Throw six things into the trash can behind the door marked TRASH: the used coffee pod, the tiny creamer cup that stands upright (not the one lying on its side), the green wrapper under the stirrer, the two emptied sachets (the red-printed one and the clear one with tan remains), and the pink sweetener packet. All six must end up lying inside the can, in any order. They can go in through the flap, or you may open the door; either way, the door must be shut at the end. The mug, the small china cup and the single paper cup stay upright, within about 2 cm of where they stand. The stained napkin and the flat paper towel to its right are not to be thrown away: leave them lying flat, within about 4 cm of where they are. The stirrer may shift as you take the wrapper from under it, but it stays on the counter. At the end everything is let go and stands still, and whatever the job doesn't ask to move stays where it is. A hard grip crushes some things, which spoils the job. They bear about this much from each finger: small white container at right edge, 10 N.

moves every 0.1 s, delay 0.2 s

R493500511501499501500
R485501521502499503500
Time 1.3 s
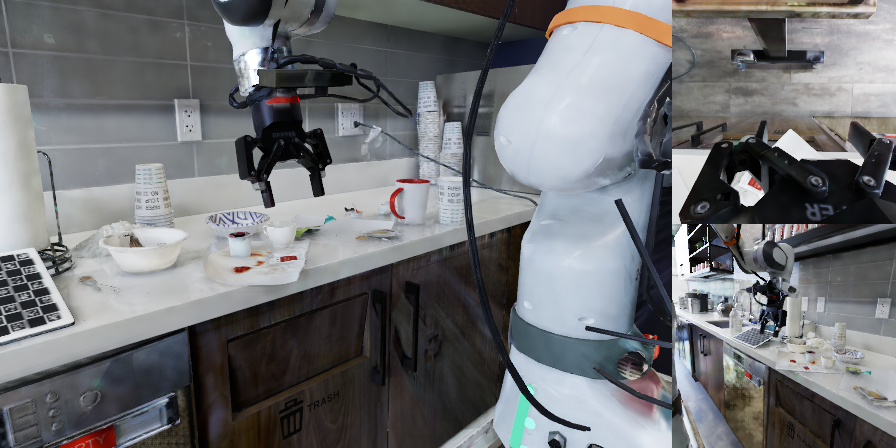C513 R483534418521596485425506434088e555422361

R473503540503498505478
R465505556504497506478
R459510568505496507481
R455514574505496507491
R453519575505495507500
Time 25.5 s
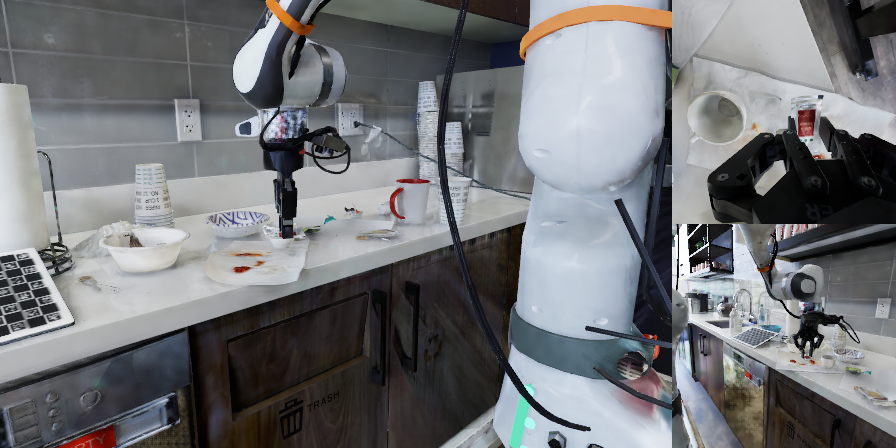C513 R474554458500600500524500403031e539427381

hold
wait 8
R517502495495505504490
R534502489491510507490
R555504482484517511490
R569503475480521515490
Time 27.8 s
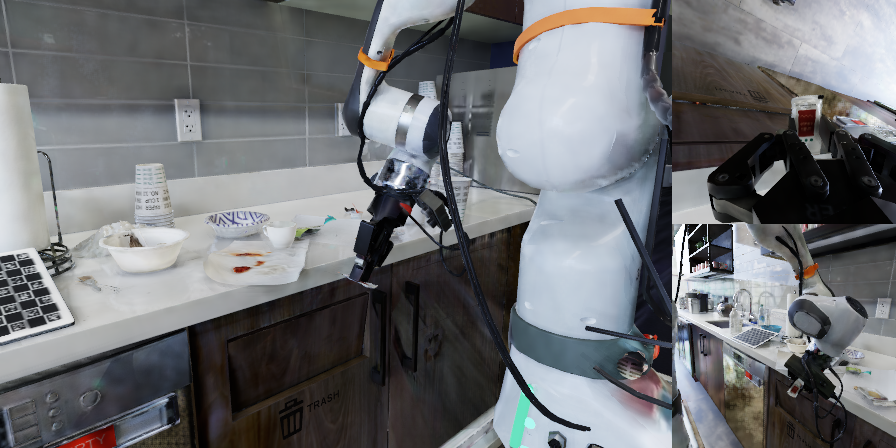C513 R506576445455584468462450422031e544429391

R506573501496532510490
R496571500497531512490
R475567506501527515490
R459565512504524516490e486562556
R447555528510520517490e488560549
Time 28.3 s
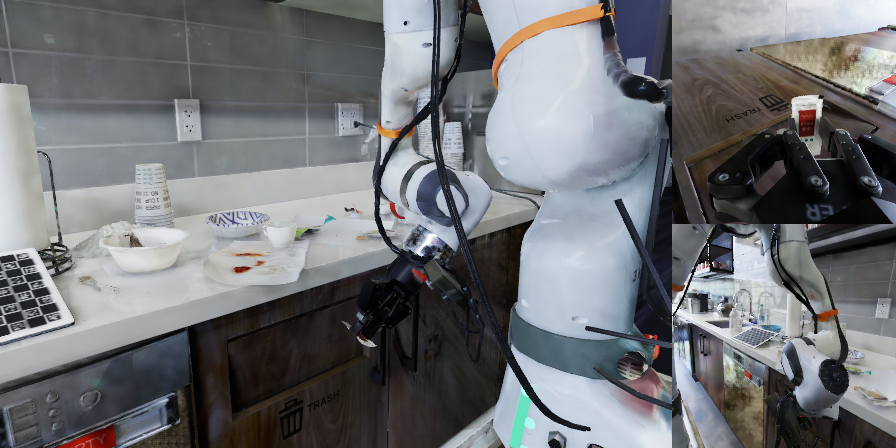C513 R506601442435574483442437449030e532443409

R441546540515519517490
R445533550520516515490
R450524554523515513490
R457518552525513510490
R461513551526512509490
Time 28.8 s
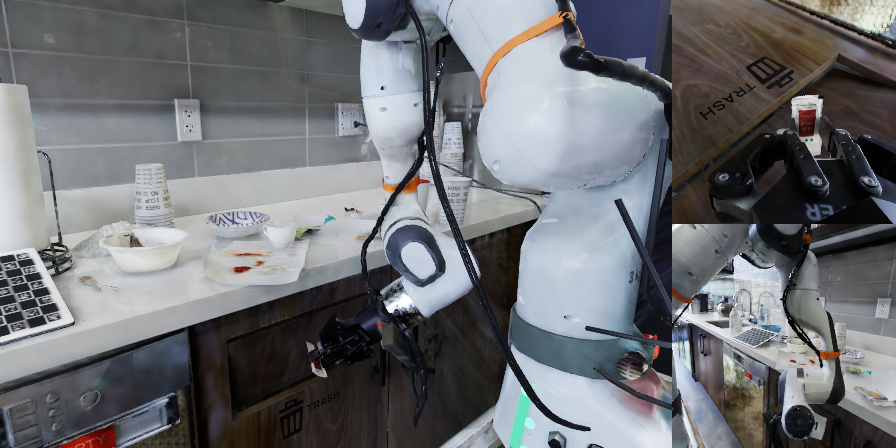C513 R485616451419558508445430454030e525462423

R461511550527511508490
R460508552528511508490
R461506549528510507490
R463505546526509506490
R467504540523508505490
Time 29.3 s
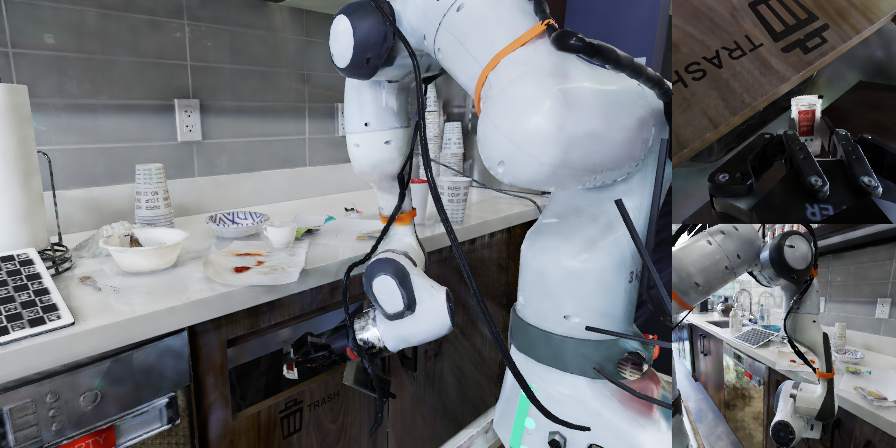C513 R470623464416542534446441440030e520476428

R471502536521508504490
R479498529515506503490
R486495523511505502490
R492492519508504501490
R495490516506504501490
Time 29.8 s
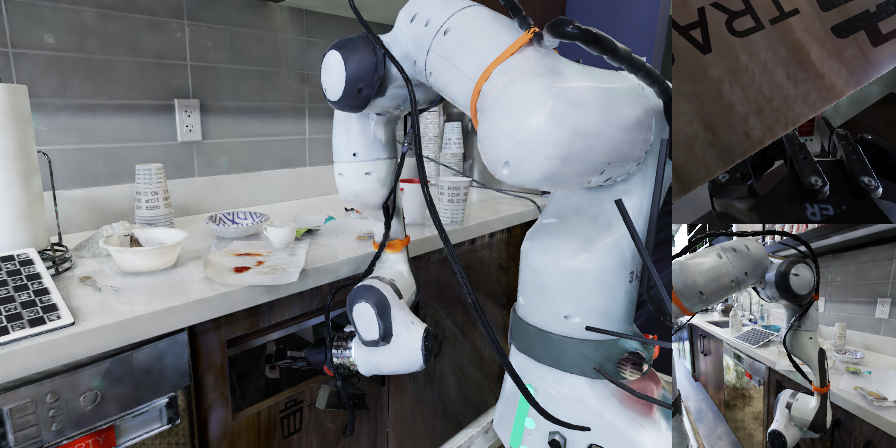C513 R462627471416532544445450433030e518486430

R496490515505505501515
R496490514505505501515
R497491513504504500515
R499494508502502500508
R500496502
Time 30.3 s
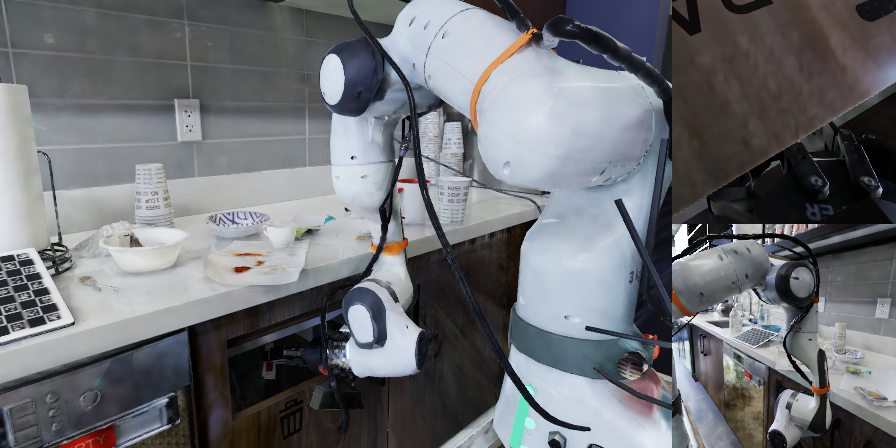C513 R461626475417529548444453432045e517487430

R501497500
R502497500
R502498500
R502498500
R502498500
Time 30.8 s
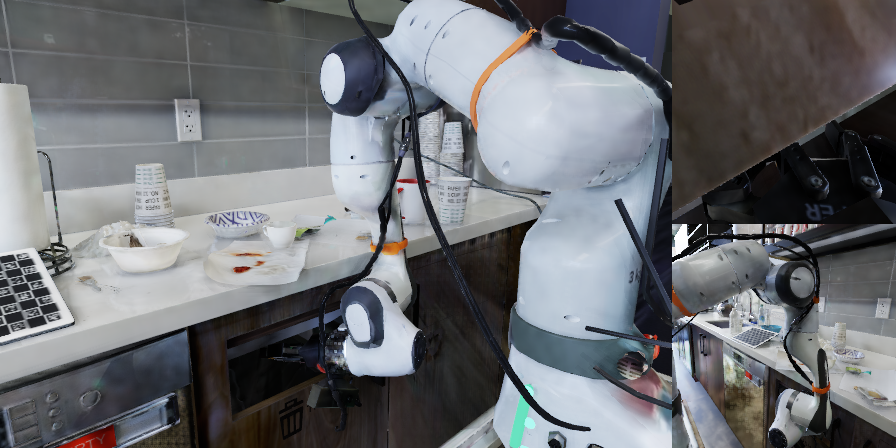C513 R460625475418528549444453432045e517487430

R502498500
R503498499
R503499499
R502499499
hold
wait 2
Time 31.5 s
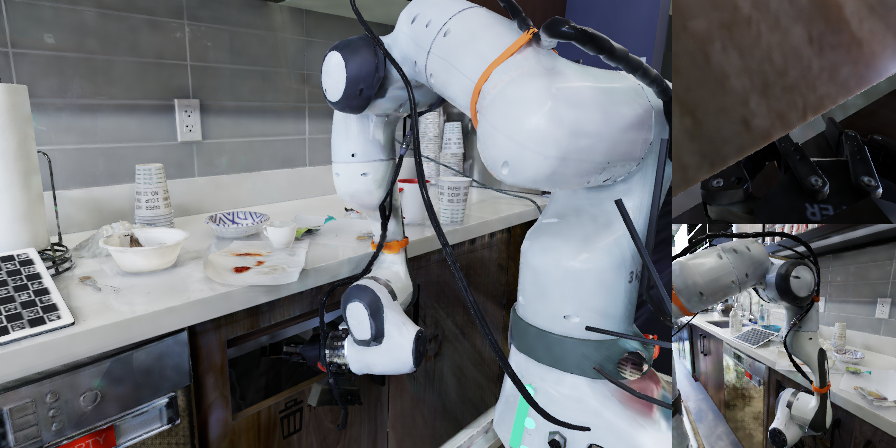C513 R461625475418529549443453433045e518486430

hold
R511500487499494494500
R523500475498489489500
R537498461498482484500
R544494452497477482500e488463479
R550489444497473481500e486459474
R552486438496471481500
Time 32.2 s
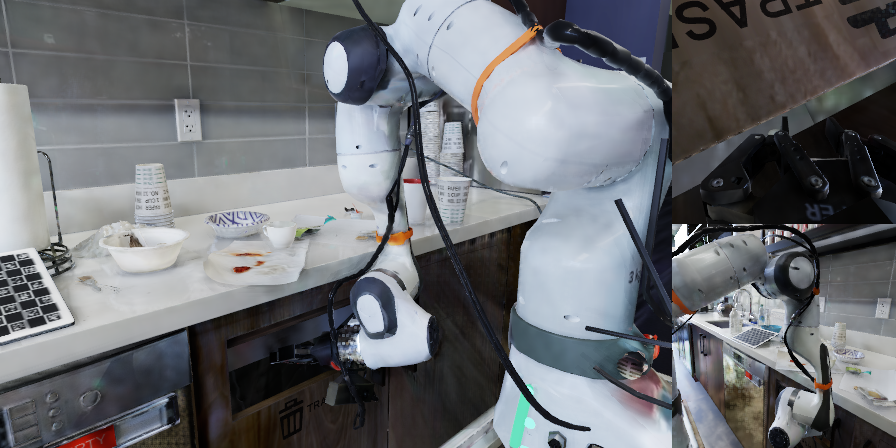C513 R468626469417538541445457428045e519481429

R554480434494470483500
R557477433493470484500
R560467441491472485500
R562459448491474485500
R556448473491479485527e517443463
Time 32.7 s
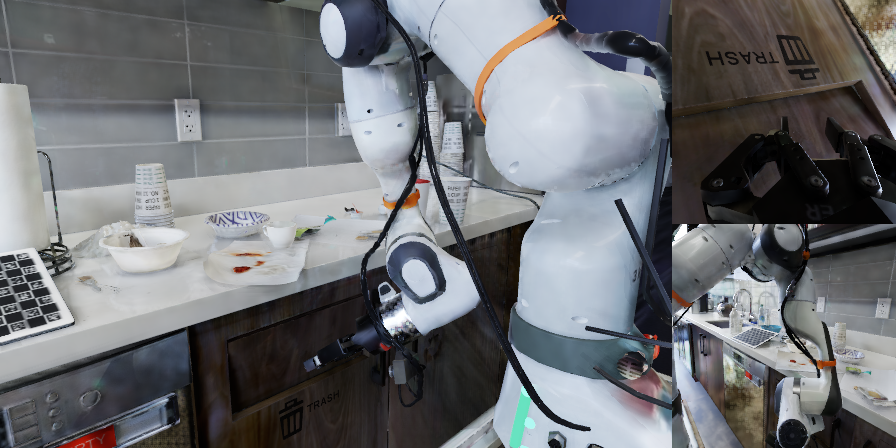C513 R489616447417556505470462412045e520464421

R550438494492483485527
R538430513493488484525
R530426522494492483515
R518422517497496482506
R510419508499498482500
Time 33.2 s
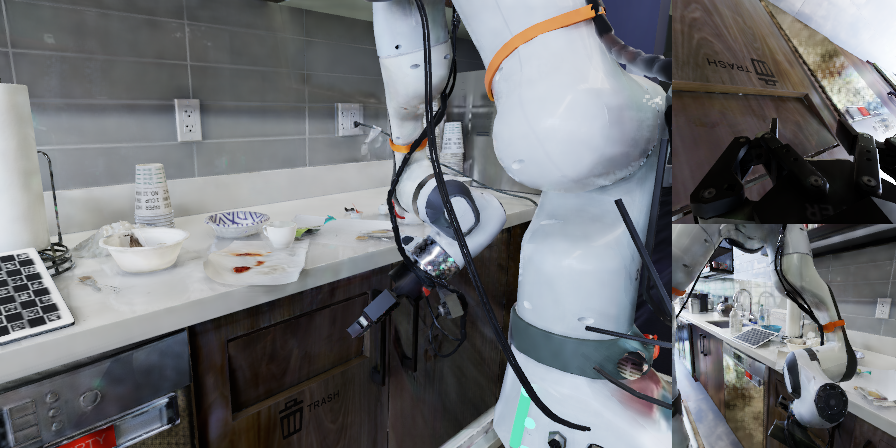C513 R505596445426565483483457411069e528446409

R495422510502501483500
R484424516505502483500
R475433535509503484500
R470443552511503484500
R467457567512503484500
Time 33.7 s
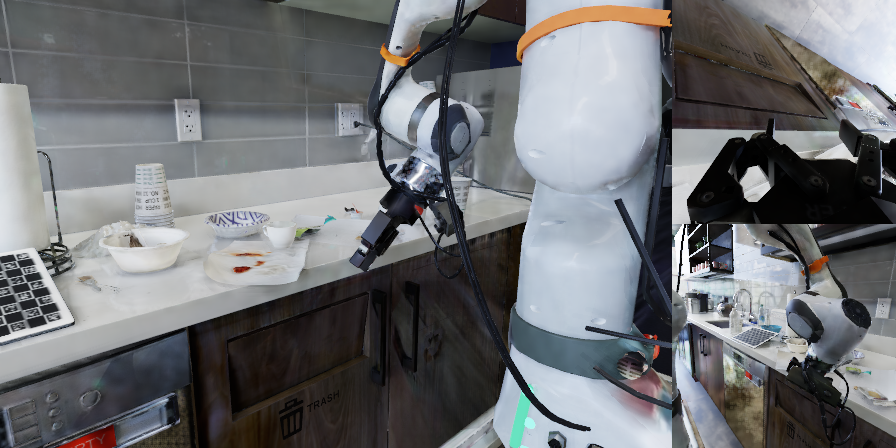C513 R505567451441579481477461411072e547427386

R466471579512503482500
R465486588512502480500
R463498593512501478500
R462512597512501477500
R461521600512501477500
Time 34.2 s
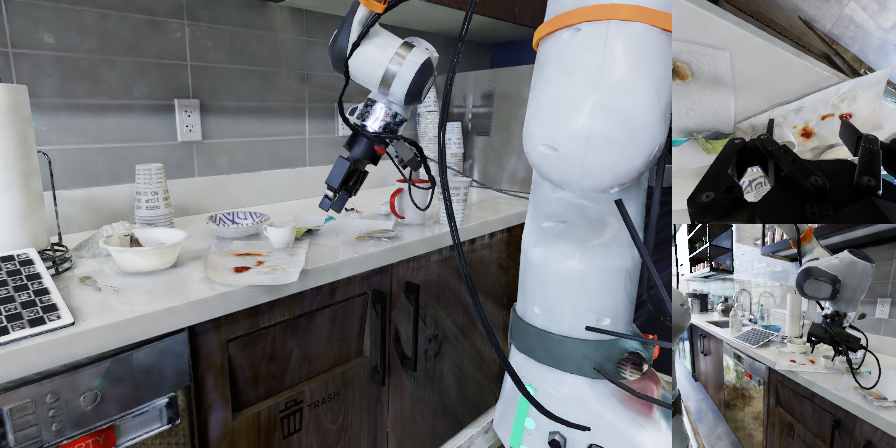C513 R490545475452588496469479407072e550426382

R464529592511500478500e417545550
R468532584509500479500e426548548
R478530560506500484500
R488525541504500488500
R495521524502499492500
